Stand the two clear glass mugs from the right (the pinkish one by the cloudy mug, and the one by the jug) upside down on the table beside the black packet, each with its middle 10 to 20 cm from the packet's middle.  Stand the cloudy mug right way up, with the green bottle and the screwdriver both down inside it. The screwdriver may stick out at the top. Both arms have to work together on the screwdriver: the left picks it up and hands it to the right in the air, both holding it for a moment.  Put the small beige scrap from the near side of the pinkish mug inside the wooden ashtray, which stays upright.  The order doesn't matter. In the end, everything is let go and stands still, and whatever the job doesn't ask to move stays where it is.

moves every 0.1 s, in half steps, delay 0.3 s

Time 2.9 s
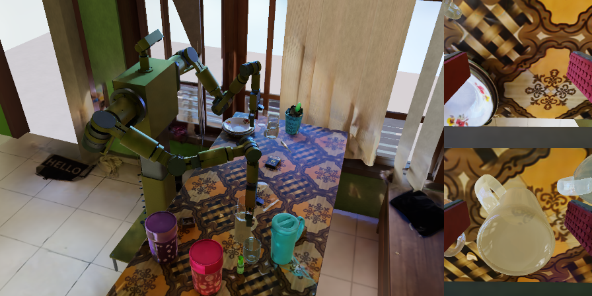C535 R530814557501600501481501402082e455735549 L546797736501600498469498405084e507767761

R488516504499498502479
R495506502499498502479
R497502503500500500484
R498500504500500500489
R499502502500500500489
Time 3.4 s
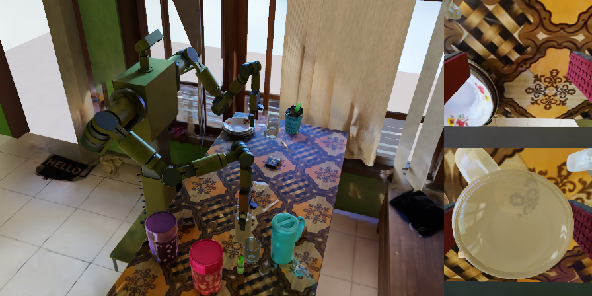C535 R525819557500600500482500402073e451742544 L546797736501600498469498405084e507767761

R499500502500500500489
hold
hold
hold
hold
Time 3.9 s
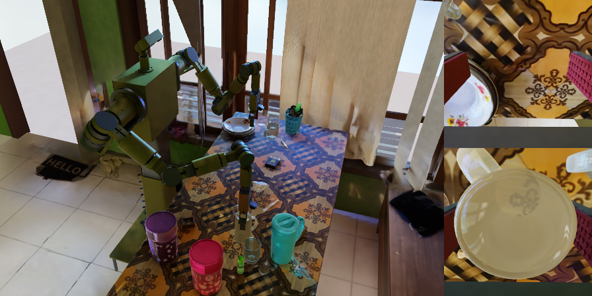C535 R525819557500600500482500402073e452741544 L546797736501600498469498405084e507767760

R500478500 L503492482489500500494
R500454500 L505482463478502502494
R504430506503500497490 L508468434460502503485
R506416511508502497490 L511456411447502502489
R514414534520504493490 L514452404443502502484e494500484
R520418556531506487490 L513452406445502503491e490504487
R527424576543508485490 L512452410445502503484
R530428588552508485490 L511452405443502502490
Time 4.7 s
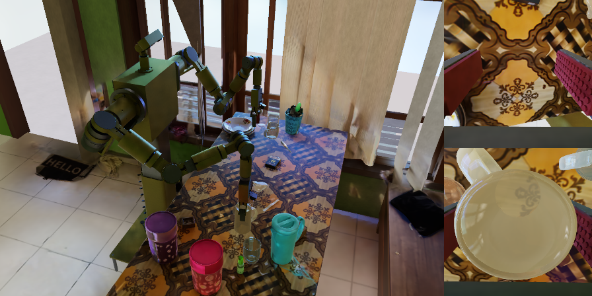C535 R525802561502600508481508402073e452737542 L549788716499592460467462414064e506768756

R531428591554508484490 L511454405443502502483
R531430591554508484490 L510454409445502503491
R531430593556508486490 L510452409445502503489
R529430592557508487490 L511452407445502503500
R528428594557508487490 L511454407445502503500
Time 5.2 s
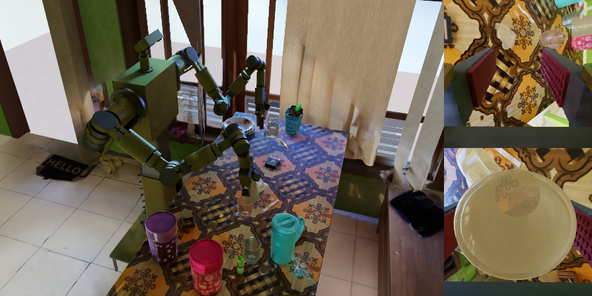C535 R534780586519582555479558421073e450741542 L553773689496555416466421450035e499771747

R528430594557506489490 L510452409443500502500
R528430594557504489490 L508452408443500502500e462520478
R528428594557504489490 L508454408445502503500e469516485
R526428593558504492490 L504470432459502505500
R526428593558502492490e493532549 L505476452471502503500
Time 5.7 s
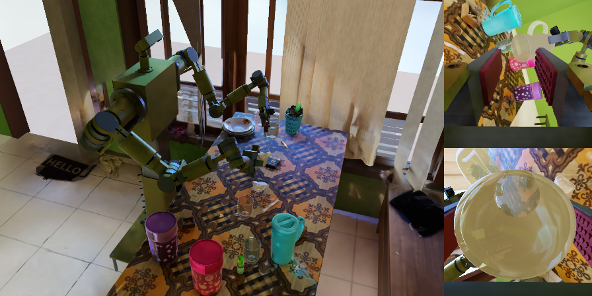C535 R541762609530545584483589458073e447750548 L556761666496509401466406493032e492774739

R522444572544500492490e496518531 L504486476485500500500
R514464549530500495490 L500498494e497514527
R506480526516500498490 Le498514530
R501496509 L497506501
hold
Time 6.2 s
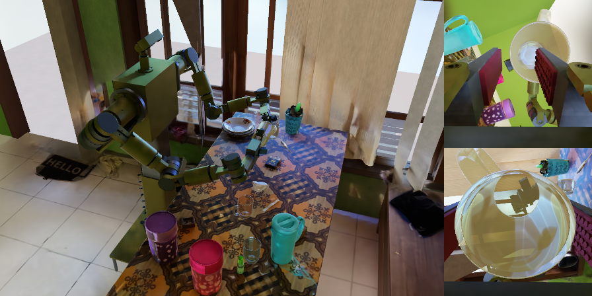C535 R548745629533502594491600501073e445757559 L558755655495485401467407516032e488775736

hold
hold
hold
L495494485
L493488471
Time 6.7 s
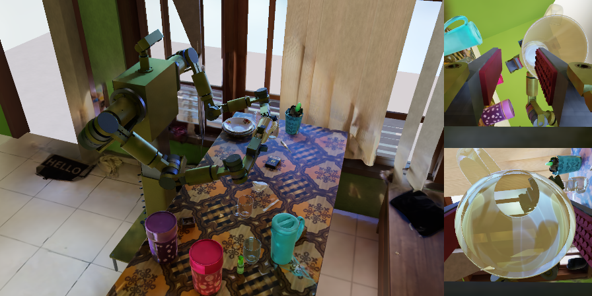C535 R548745631533500594490599503073e446758561 L557756655494486401467407515032e487777738

L491488459
L494492452e498506510
L496494453e502510520
L493500460
L496498479500502500468
L499498493500500500468e503502508
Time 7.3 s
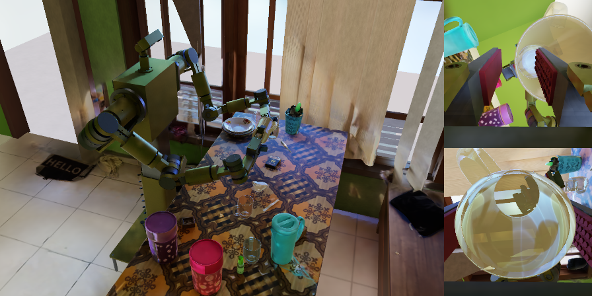C535 R548745631533500594490599503073e446758561 L556753645495486401466407515032e487777737

L501500498500500500479
L499502502500500500495
L499500502500500500495
L500500500500500500495
hold
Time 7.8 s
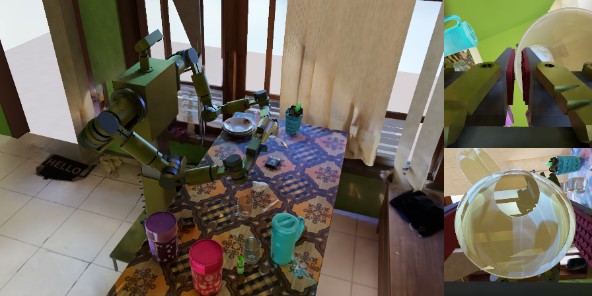C535 R548745631533500594491600503073e446758561 L556753642494486401466407515006e487777738

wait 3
R500500500500500500514
R500500500500500500510
R500500500500500500509
R500500500500500500505
hold
hold
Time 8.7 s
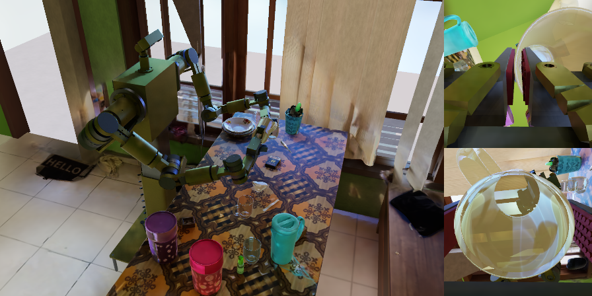C535 R548745631533500594490599503079e445758560 L556753642494486401466407515006e487777739

hold
R492500477 L505502519
R483500452 L511502537503500499495
R480518422489502511496 L489524517524498484495
R476534406478502521500 L462544488543494470495e487524542
R477548395469502528489e490468414 L444550472548498464495e492522544
R479558389464504535490e497452414 L437558469553502461495
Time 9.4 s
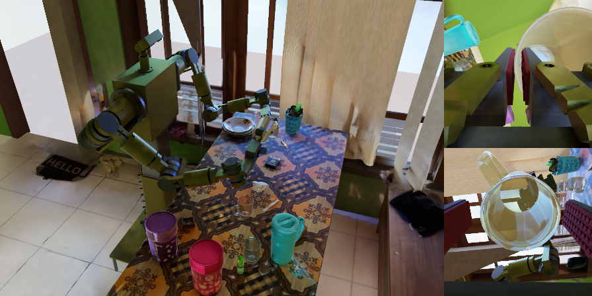C535 R545747622533503594486599501080e444757555 L556755646495494400462408507006e488778742

R480562388460508538484 L440554468553504461495
R481558390461510536491 L440552466553508461495
R481558390459512535485 L440552466554512464495e554470496
R479558389459512535491 L440548466553516466495e567456489
R479558389460514533485 L441552469555520467495
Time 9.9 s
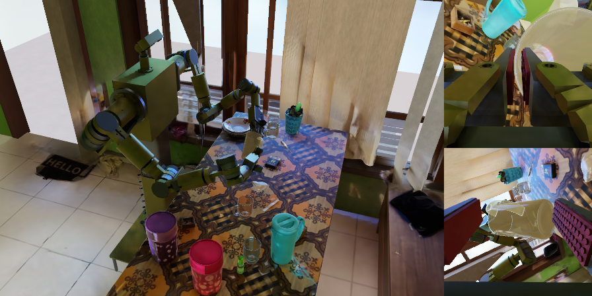C535 R539761594530543585455585473059e443747537 L541771639500544410434432468006e490778745

R479556389461516531491 L443548465554520468495
R479556389459518531488 L443546465555524473495
R478556391457520530494 L442546467555526477495e550398417
R477556393458520528500 L448548468550524480495e534402419
R478558391457520525500 L457554473546524482495
